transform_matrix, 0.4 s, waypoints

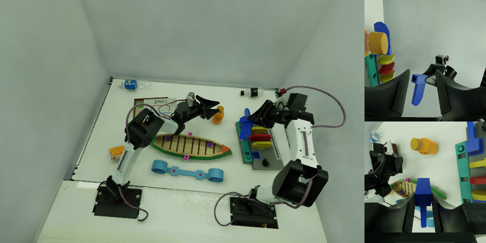R 338 -281 228, 62 46 -64, -10 -76 -64, 28. L 428 -124 188, 55 -83 10, 9 17 98, 49. Camera -195 21 944, 56 2 -83, 7 -100 2
right matrix: 0.782 -0.097 0.615 0.338 -0.458 -0.759 0.463 -0.281 0.422 -0.644 -0.638 0.228; gripper: 0.028
left matrix: 0.828 0.088 0.553 0.428 0.534 0.174 -0.827 -0.124 -0.169 0.981 0.097 0.188; gripper: 0.049

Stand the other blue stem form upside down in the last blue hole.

right matrix: 0.932 0.055 0.358 0.258 0.042 -0.998 0.043 -0.345 0.360 -0.025 -0.933 0.159; gripper: 0.000
left matrix: 0.830 0.086 0.551 0.424 0.532 0.174 -0.829 -0.120 -0.168 0.981 0.098 0.193; gripper: 0.050
